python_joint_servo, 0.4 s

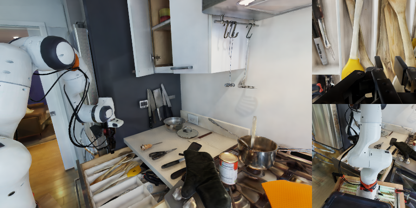R joints 10 21 13 -129 -6 149 46, 483 216 69, -5 1 -100, 34 94 -1, 23. Camera -3 -570 566, 75 61 -24, 61 -79 -9
arm.servo_j([0.167, 0.367, 0.234, -2.258, -0.107, 2.597, 0.811])
arm.gripper.move(0.023)

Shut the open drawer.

arm.servo_j([0.248, 0.253, 0.271, -2.455, -0.111, 2.697, 0.942])
arm.gripper.move(0.022)
